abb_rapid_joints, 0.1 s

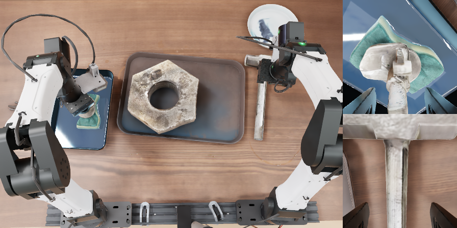R joints -4 111 79 -46 2 5, 404 -280 73, 19 -4 -98, -16 -99 0, 56. L joints 9 103 74 -61 -1 60, 317 305 91, -1 1 -100, -78 -63 1, 47. Camera 28 40 913, 30 -1 -95, -2 -100 1
T_ROB_R: MoveAbsJ [-3.8,111.1,79.1,-46.5,1.7,5.1], vmax, fine, tool0;
T_ROB_R: g_MoveTo 56.3;
T_ROB_L: MoveAbsJ [9.1,103.2,74.1,-61.4,-0.7,60.2], vmax, fine, tool0;
T_ROB_L: g_MoveTo 46.8;

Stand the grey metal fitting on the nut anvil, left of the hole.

T_ROB_R: MoveAbsJ [-2.9,107.4,77.4,-45.1,2.1,7.5], vmax, fine, tool0;
T_ROB_R: g_MoveTo 55.8;
T_ROB_L: g_MoveTo 46.2;
